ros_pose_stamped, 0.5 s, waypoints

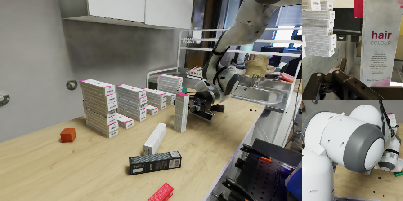R 446 20 111, 19 98 0, -98 19 1, 88. Camera 135 569 365, 62 -70 -35, -75 -66 2
pose: {position: {x: 0.4462, y: 0.0202, z: 0.1109}, orientation: {x: -0.448, y: 0.546, z: 0.453, w: 0.545}}
gripper: {position: 0.0879}

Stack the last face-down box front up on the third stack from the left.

pose: {position: {x: 0.4426, y: 0.0231, z: 0.1117}, orientation: {x: -0.438, y: 0.556, z: 0.438, w: 0.554}}
gripper: {position: 0.0440}
